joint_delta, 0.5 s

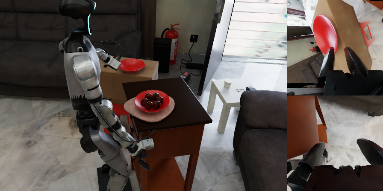R joints -16 -9 -13 75 -2 -7 1, 219 -255 580, 53 -22 -82, -11 -98 19, 78. L joints 35 54 7 -23 26 31 -24, 188 352 774, 60 31 -74, -65 -36 -67, 24. Camera 27 -937 1509, 20 78 -60, 97 -25 0

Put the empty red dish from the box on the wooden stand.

L463500484547503480508499
